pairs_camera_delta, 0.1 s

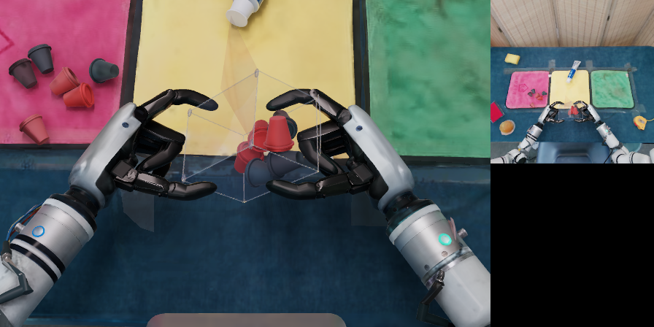R 33 -15 813, -97 -12 -22, 1 -90 43, 82, tips -13 80 141, -19 147 150, -26 80 94, -40 82 78, -56 82 70. L -40 -15 815, 98 -9 -18, 0 -90 43, 85, tips 16 78 140, 30 151 146, 28 79 83, 42 83 73, 66 79 80. Camera 851, 0 -43 -90

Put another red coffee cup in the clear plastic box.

R: position x=+0 y=+0 z=+0 grip=-12 thumb thumb_x=+0 thumb_y=+0 thumb_z=+0 | L: position x=-9 y=+1 z=+0 rotation rx=+0.0 ry=+0.1 rz=+0.1 grip=+16 thumb thumb_x=+1 thumb_y=-4 thumb_z=+2 index index_x=-1 index_y=+5 index_z=-1
